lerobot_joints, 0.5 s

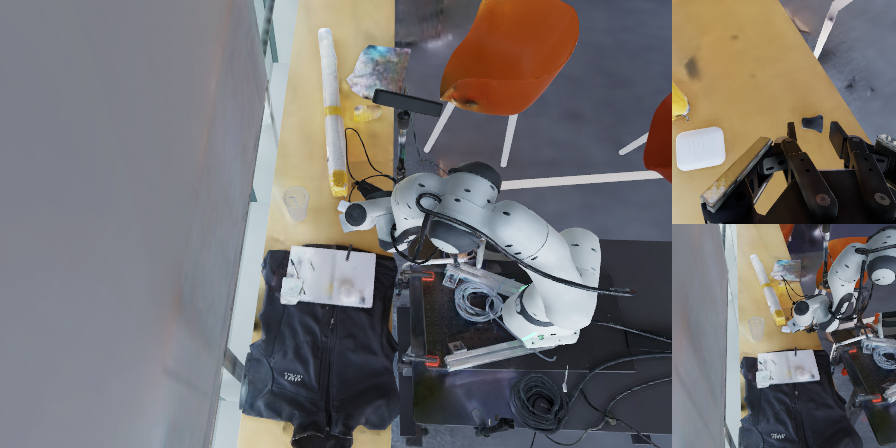R joints -13 52 -18 -110 -41 155 -50, 454 -363 35, -23 -46 -86, -89 45 0, 39. Camera 528 464 1590, 4 -45 -89, -100 -9 0
{"j1.pos": -13.4, "j2.pos": 51.9, "j3.pos": -18.1, "j4.pos": -110.4, "j5.pos": -40.6, "j6.pos": 155.5, "j7.pos": -50.5, "grip.pos": 45}

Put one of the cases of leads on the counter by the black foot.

{"j1.pos": -8.0, "j2.pos": 45.8, "j3.pos": -15.6, "j4.pos": -113.6, "j5.pos": -38.7, "j6.pos": 149.1, "j7.pos": -47.5, "grip.pos": 44}
